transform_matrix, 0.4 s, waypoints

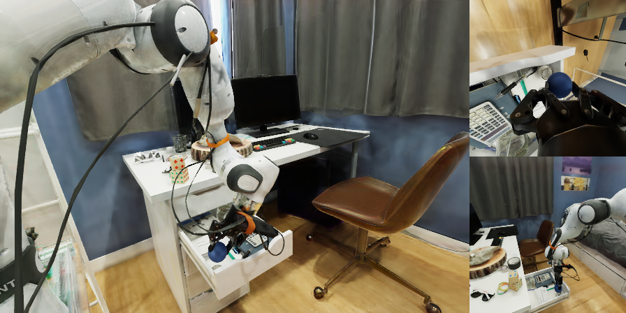R 446 173 -153, -49 25 -83, -82 19 54, 54. Camera 126 -392 357, 57 77 -28, 79 -61 -7
matrix: -0.288 -0.820 -0.495 0.446 -0.951 0.187 0.245 0.173 -0.109 0.541 -0.834 -0.153; gripper: 0.054

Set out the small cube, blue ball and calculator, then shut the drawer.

matrix: -0.294 -0.801 -0.522 0.443 -0.952 0.194 0.238 0.172 -0.089 0.566 -0.819 -0.157; gripper: 0.013
